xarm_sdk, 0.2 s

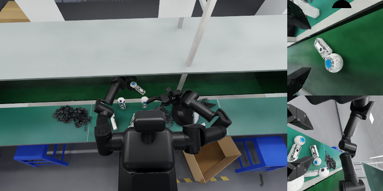R 297 -18 230, -32 92 -23, 94 27 -23, 81. L 581 77 85, -6 -59 -81, 100 -10 0, 108. Camera -144 21 1290, 46 -1 -89, -2 -100 -1
right.set_servo_cartesian([296.5, -17.6, 230.0, -134.8, -71.0, 62.5])
right.set_gripper_position(638)
left.set_servo_cartesian([580.9, 77.2, 85.3, -179.8, 36.4, 84.6])
left.set_gripper_position(849)

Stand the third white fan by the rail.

right.set_servo_cartesian([295.4, -17.2, 229.3, -134.6, -70.9, 62.4])
right.set_gripper_position(643)
left.set_servo_cartesian([580.6, 76.7, 85.1, -179.7, 36.4, 84.8])
left.set_gripper_position(845)
